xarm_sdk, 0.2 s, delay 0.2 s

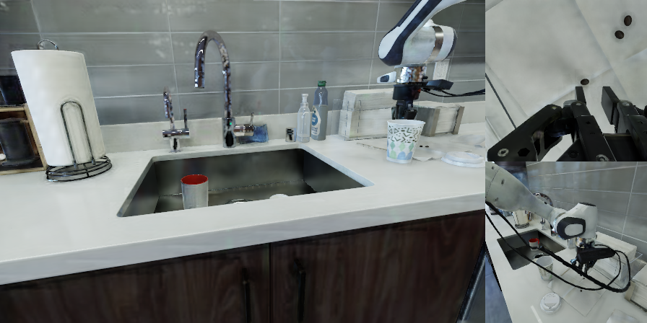R 594 -329 43, -2 0 -100, -78 63 2, 24. Camera 123 531 231, 85 -43 -32, -46 -89 -4
arm.set_servo_cartesian([593.5, -328.7, 42.7, 178.9, -0.7, -129.1])
arm.set_gripper_position(230)

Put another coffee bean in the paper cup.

arm.set_servo_cartesian([592.6, -334.4, 16.8, 179.7, -0.1, -128.9])
